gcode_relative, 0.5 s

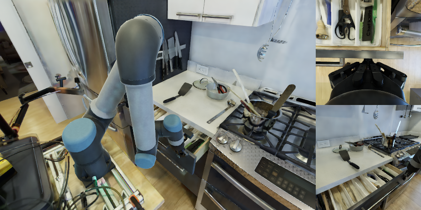R 380 -181 -78, 23 0 -97, 1 -100 0, 1. Camera -62 -504 641, 55 60 -58, 72 -69 -3

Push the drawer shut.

G91 G1 X18.8 Y0.2 Z-2.6 A-0.1 B-2.2 C0.0 S0.4
